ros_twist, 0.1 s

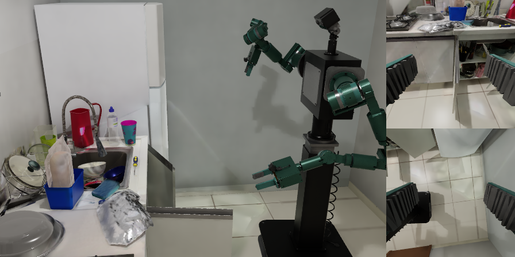R 308 -530 376, 30 -3 -95, -2 -100 2, 80. L 386 472 128, 93 1 -35, 1 -100 1, 80. Base. Head 0 37. Camera 642 1820 849, 1 -94 -34, -100 -1 0

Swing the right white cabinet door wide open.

right_twist: {linear: {x: 0.000, y: 0.000, z: 0.000}, angular: {x: 0.00, y: 0.00, z: 0.00}}
right_gripper: {position: 0.080}
left_twist: {linear: {x: 0.000, y: 0.000, z: 0.000}, angular: {x: 0.00, y: 0.00, z: 0.00}}
left_gripper: {position: 0.080}
cmd_vel: {linear: {x: 0.045, y: 0.004}, angular: {z: -0.10}}
head: {pan: 0.00, tilt: 0.00}
